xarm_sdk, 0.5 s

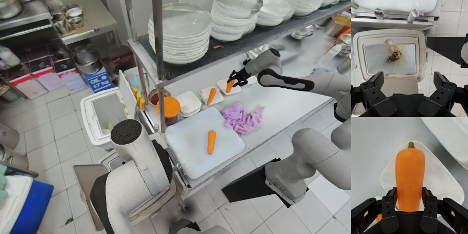R 617 -481 77, 33 31 -89, -73 -52 -45, 42. L 332 309 296, -1 0 -100, -100 -2 1, 85. Camera 149 305 946, 43 -28 -86, -52 -85 2
right.set_servo_cartesian([616.7, -480.6, 76.8, -153.4, 3.2, -52.9])
right.set_gripper_position(418)
left.set_servo_cartesian([332.3, 308.7, 296.3, 179.5, -0.2, -88.7])
left.set_gripper_position(849)

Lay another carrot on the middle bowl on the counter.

right.set_servo_cartesian([616.1, -480.6, 74.9, -153.4, 3.2, -52.9])
right.set_gripper_position(559)
